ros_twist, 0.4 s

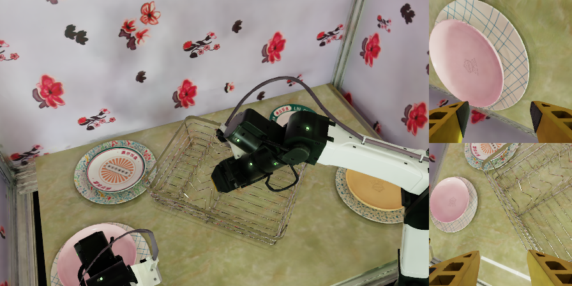R 290 51 278, 44 37 -82, 29 -92 -25, 43. L 214 344 116, 43 6 -90, -90 -7 -43, 59. Camera -196 262 964, 64 -24 -73, -35 -94 0

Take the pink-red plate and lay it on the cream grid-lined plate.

right_twist: {linear: {x: 0.000, y: 0.000, z: 0.000}, angular: {x: 0.00, y: 0.00, z: 0.00}}
right_gripper: {position: 0.042}
left_twist: {linear: {x: 0.000, y: 0.001, z: 0.002}, angular: {x: 0.00, y: -0.01, z: 0.00}}
left_gripper: {position: 0.060}
